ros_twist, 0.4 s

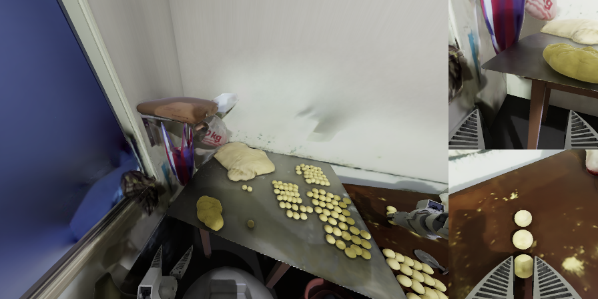R 379 -815 21, 46 -48 -75, -72 -70 0, 26. L 274 228 -1, 91 -2 -42, -1 -100 1, 119. Base. Camera 52 26 647, 84 0 -54, 0 -100 0

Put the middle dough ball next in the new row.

right_twist: {linear: {x: 0.000, y: -0.002, z: -0.004}, angular: {x: 0.00, y: 0.00, z: 0.00}}
right_gripper: {position: 0.046}
left_twist: {linear: {x: 0.000, y: 0.000, z: 0.000}, angular: {x: 0.00, y: 0.00, z: 0.00}}
left_gripper: {position: 0.119}
cmd_vel: {linear: {x: 0.000, y: 0.000}, angular: {z: 0.000}}
